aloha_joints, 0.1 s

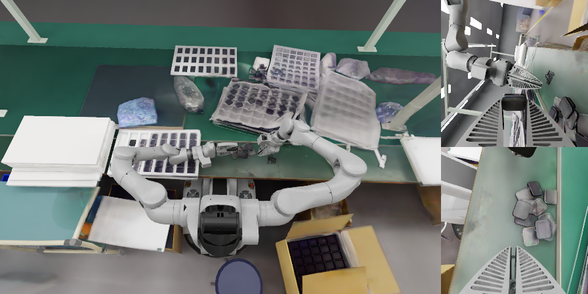R joints 20 -77 -121 -117 23 -24 58, 441 -237 71, 3 31 -95, 99 10 6, 7. L joints 8 53 125 -96 29 -26 43, 436 -81 153, 18 -98 -2, -17 -1 -99, 42. Camera -181 7 1311, 47 -1 -88, 1 -100 1
[0.135, 0.927, 2.186, -1.680, 0.502, -0.445, 0.748, 0.35, 0.350, -1.351, -2.114, -2.046, 0.406, -0.413, 1.013, 0.06]

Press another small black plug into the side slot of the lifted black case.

[0.135, 0.927, 2.186, -1.680, 0.502, -0.445, 0.748, 0.32, 0.318, -1.417, -2.119, -1.994, 0.367, -0.144, 0.999, 0.02]
